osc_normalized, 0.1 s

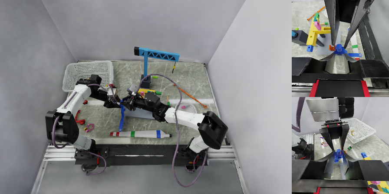R 242 109 233, 35 93 -9, 94 -35 -1, 27. L 247 134 187, -11 -90 -42, -99 11 1, 32. Camera -150 -2 952, 50 -2 -86, 0 -100 2

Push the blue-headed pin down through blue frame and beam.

[0.000, -0.002, -0.001, 0.000, 0.000, 0.000, 0.38, 0.000, 0.000, 0.000, 0.000, 0.000, 0.000, 1.00]
